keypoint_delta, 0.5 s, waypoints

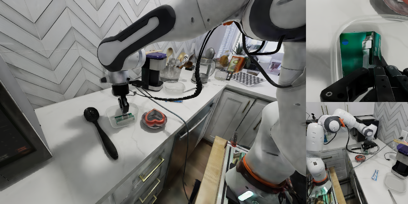R -116 366 437, 13 96 -26, 43 -29 -86, 2. Camera 408, 3 53 85, 100 -6 0

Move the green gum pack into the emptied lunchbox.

R505433491481505538478515544
